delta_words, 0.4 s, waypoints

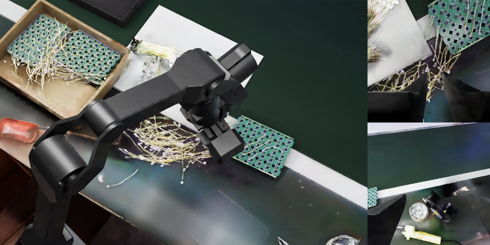R 319 691 80, 54 63 56, 72 -1 -69, 86. L 43 891 387, 8 100 4, 53 0 -85, 19. Camera 975, 0 91 41, 100 0 0

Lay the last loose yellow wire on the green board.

R right 0 open 1 L left 143 down 26 near 54 ccw 3 open 1
